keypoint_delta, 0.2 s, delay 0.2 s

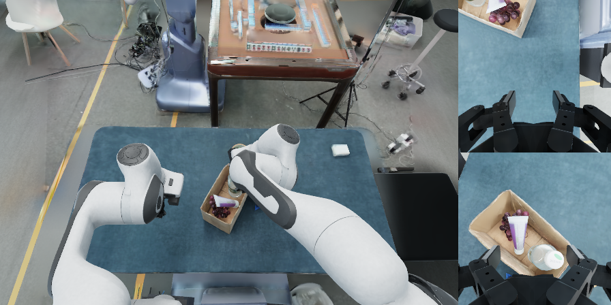R 42 849 385, -39 92 4, -25 -14 96, 85. L -195 829 274, 2 100 -2, -8 -2 -100, 49. Camera 1136, 2 87 50, 100 -3 0

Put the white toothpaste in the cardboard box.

R511483529502499499506506492 L500500500501500504500500495
